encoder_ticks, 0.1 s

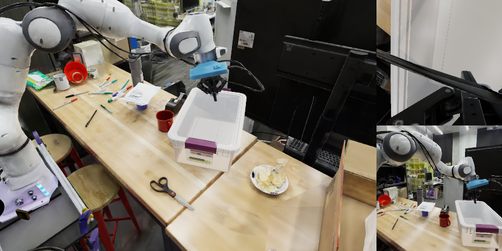R joints -11 29 -14 -85 -2 128 -57, 689 -312 212, 14 -23 -96, -56 78 -27, 0. Camera 22 -794 699, 57 55 -62, 69 -72 0
1922,2380,1891,1077,2027,3507,1396,0

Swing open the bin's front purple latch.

1883,2309,1898,982,2069,3498,1348,0
